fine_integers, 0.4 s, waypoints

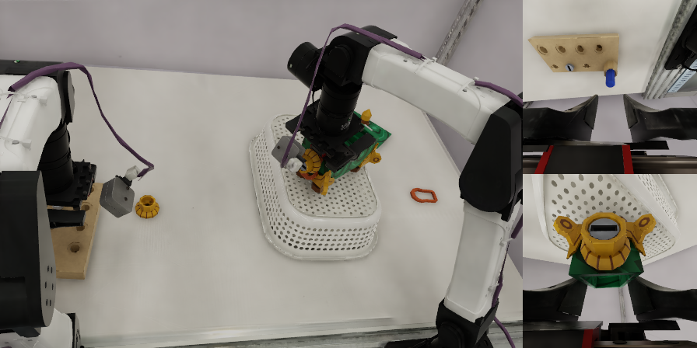R 351 -159 170, 16 -18 -97, 84 54 4, 74. L 209 349 132, -1 1 -100, -100 8 1, 53. Camera -249 190 731, 66 -24 -71, -15 -97 19
35054,-15900,17005,13968,25537,-1118,7450,20932,34856,13216,21255,-23123,-213,5279

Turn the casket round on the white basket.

33796,-16099,18700,17395,23932,-915,3322,20927,34858,13240,21260,-23136,-192,5324
